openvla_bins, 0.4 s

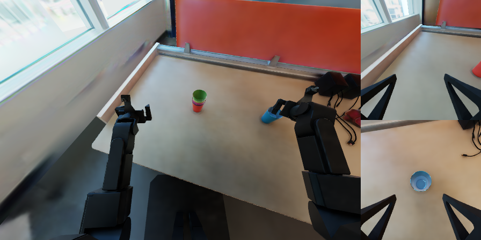R 495 -38 532, 30 -9 95, 88 40 -24, 99. L -207 -65 553, -2 -61 80, 100 -2 0, 99. Base. Camera 612, -2 -50 -86

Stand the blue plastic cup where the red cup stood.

done
